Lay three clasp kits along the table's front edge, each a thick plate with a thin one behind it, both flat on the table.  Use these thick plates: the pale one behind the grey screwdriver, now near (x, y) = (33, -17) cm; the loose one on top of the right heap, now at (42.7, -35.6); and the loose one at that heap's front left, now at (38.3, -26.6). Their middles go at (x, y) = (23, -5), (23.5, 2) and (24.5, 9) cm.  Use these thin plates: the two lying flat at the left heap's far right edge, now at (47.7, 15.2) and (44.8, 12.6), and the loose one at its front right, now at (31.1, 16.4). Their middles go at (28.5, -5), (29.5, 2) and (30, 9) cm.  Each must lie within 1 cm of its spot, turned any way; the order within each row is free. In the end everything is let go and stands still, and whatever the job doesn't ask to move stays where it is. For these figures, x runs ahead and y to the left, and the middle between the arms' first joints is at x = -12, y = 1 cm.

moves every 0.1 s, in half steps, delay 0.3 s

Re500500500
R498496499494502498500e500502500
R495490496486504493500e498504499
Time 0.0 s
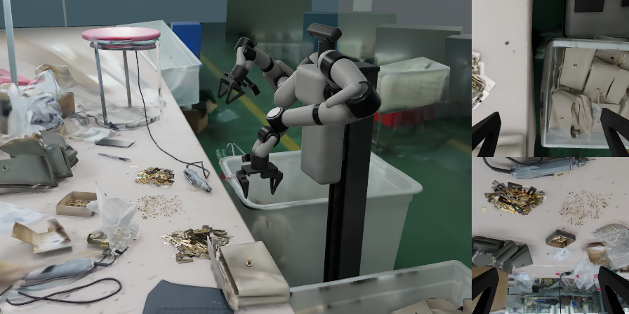C520 R489625747447582480537501407089e554621816 L522679645500600501594499535089e590590612

R491484490478506490500e496504499
R487474489471510487500e494506498
R483468487464512482500e494510498
R478460485456512480500e492512497
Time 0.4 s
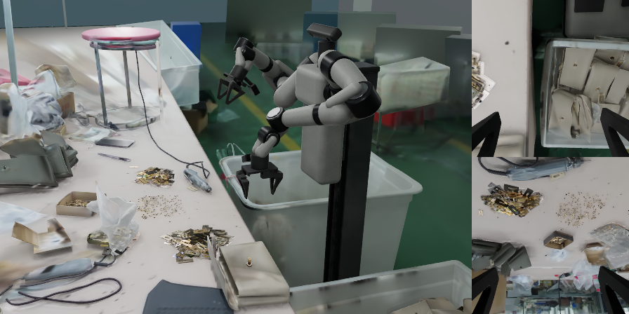C520 R488624745451583474535491407089e553621815 L522679645500600501594499535089e590590612

R473450486450514479500e491514497
R468442488444516477500e491516497
R460434494439516475500e487516495
R451426499435518474500e483516494
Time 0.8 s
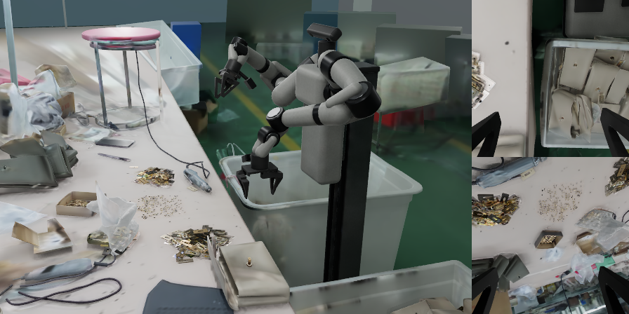C520 R485619742459580456525464410089e551623815 L522679645500600501594499535089e590590612

R442418506432520471500e481516493
R433414514428520469500e476518491
R423414525424520468500e474518488
R415416535423520465500e471518485
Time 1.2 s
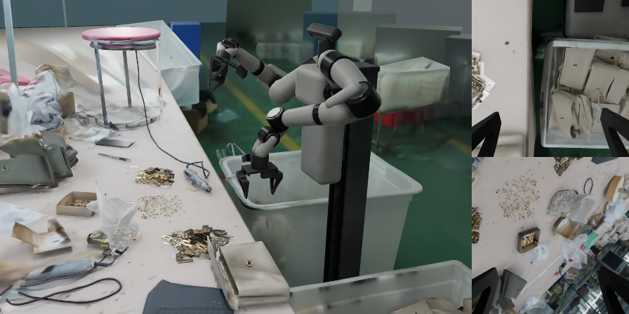C520 R476606740467562428503425434089e548626814 L522679645500600501594499535089e590590612

R402424545422520463500e468518484
R393436552422522458500e466518481
R385452558423522455500e463516478
R379474556424520453500e460514477
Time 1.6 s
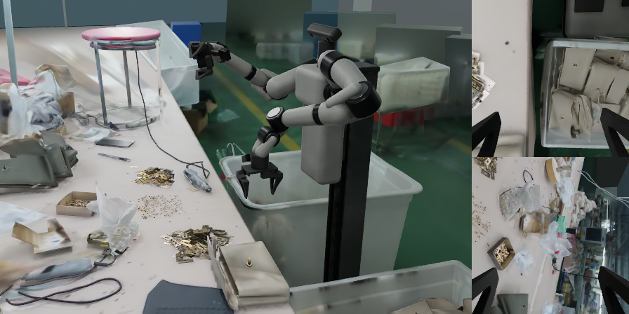C520 R456590746467521408469405490089e541629811 L522679645500600501594499535089e590590612

R371498549428520448500e457512473
R369524537433518444500e456510469
R373544520439516441500e452506468
R380570496447514436500e451502465
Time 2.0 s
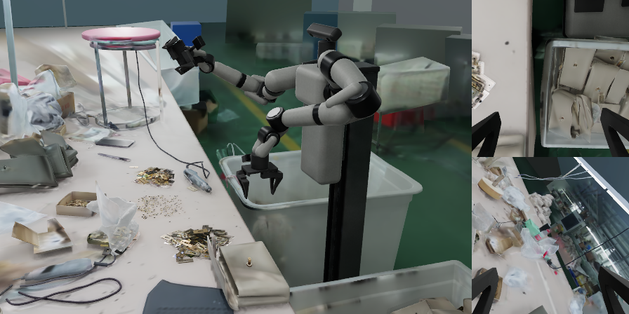C520 R430588754455488412439432541089e533632806 L522679645500600501594499535089e590590612

R390592470455510432500e451498461
R406608444462508430500e449494458
R426620417472504430500e450490456
R451628395481500429500e451484454
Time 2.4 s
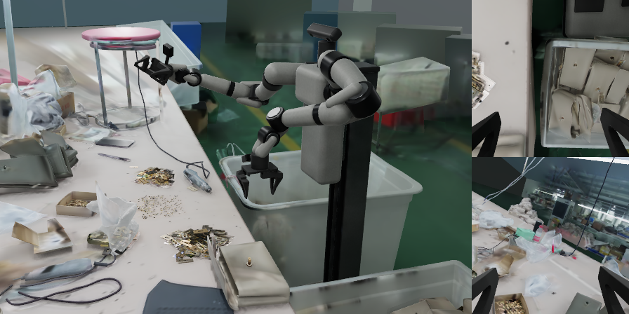C520 R406606751439485422424485563089e523632799 L522679645500600501594499535089e590590612

R476632380491496431500e453480453
R503632371501492432500e454476451
R529630370509490435500e457472450
R554622375518488439500e460468451
